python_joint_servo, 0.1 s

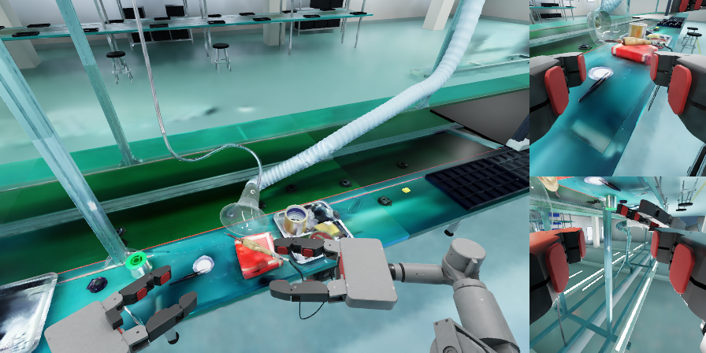R joints 132 -101 125 50 53 -101 -98, 513 -31 160, 10 99 -8, -99 10 1, 106. L joints -43 -58 106 -105 20 -27 -27, 498 254 81, 73 -64 -25, -66 -75 0, 106. Torso joints 592. Base. Camera 134 -1 789, 77 0 -63, 0 -100 -1
right.servo_j([2.306, -1.766, 2.188, 0.865, 0.933, -1.767, -1.710])
right.gripper.move(0.106)
left.servo_j([-0.758, -1.013, 1.843, -1.831, 0.345, -0.474, -0.478])
left.gripper.move(0.106)
torso.move(0.592)
base.move(0.000, 0.000, 0.000)

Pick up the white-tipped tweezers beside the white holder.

left.servo_j([-0.867, -0.937, 1.908, -1.854, 0.341, -0.323, -0.566])
